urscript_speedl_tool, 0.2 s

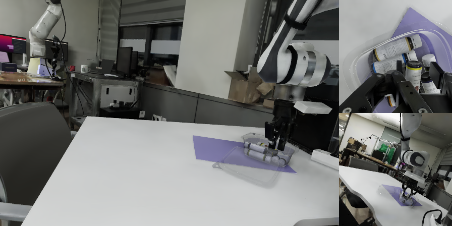R 402 220 710, 0 100 0, -90 0 -44, 45. Camera 278, 2 20 98, 99 -12 0

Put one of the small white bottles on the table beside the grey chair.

speedl(in_tool([-0.001, 0.002, 0.024, 0.00, 0.00, 0.00]), a=5)
rq_move(127)
